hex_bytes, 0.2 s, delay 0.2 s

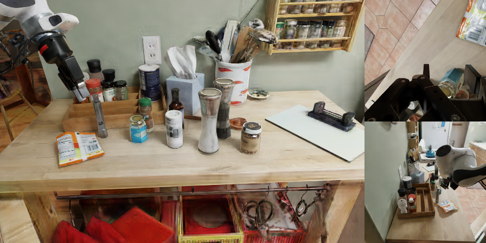R -281 274 628, 44 85 -30, -53 51 67, 51. Camera 460, -1 50 87, 100 3 0

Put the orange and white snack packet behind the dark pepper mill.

89B9197898EC7B57E8823
